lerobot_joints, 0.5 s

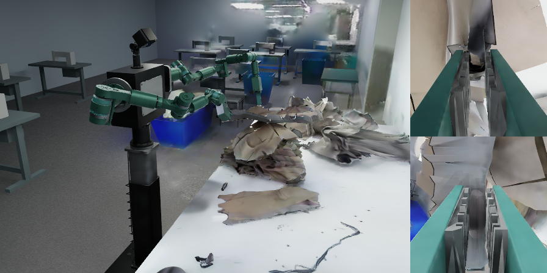R joints -17 113 28 -39 63 43 48, 379 301 410, 16 80 -58, 39 -59 -71, 10. L joints -50 7 38 -94 -101 86 148, 492 599 415, 21 -18 -96, -9 98 -20, 10. Camera 949 -1676 1015, -32 88 -34, 94 34 0
{"right_j1.pos": -17.1, "right_j2.pos": 112.6, "right_j3.pos": 28.1, "right_j4.pos": -38.9, "right_j5.pos": 63.3, "right_j6.pos": 42.7, "right_j7.pos": 48.0, "right_grip.pos": 13, "left_j1.pos": -50.5, "left_j2.pos": 7.3, "left_j3.pos": 38.2, "left_j4.pos": -94.3, "left_j5.pos": -101.3, "left_j6.pos": 85.6, "left_j7.pos": 148.0, "left_grip.pos": 12}

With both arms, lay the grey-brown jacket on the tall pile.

{"right_j1.pos": -19.4, "right_j2.pos": 112.9, "right_j3.pos": 26.8, "right_j4.pos": -37.7, "right_j5.pos": 62.5, "right_j6.pos": 41.7, "right_j7.pos": 46.4, "right_grip.pos": 0, "left_j1.pos": -48.4, "left_j2.pos": 6.2, "left_j3.pos": 39.2, "left_j4.pos": -94.3, "left_j5.pos": -100.2, "left_j6.pos": 82.9, "left_j7.pos": 150.2, "left_grip.pos": 0}
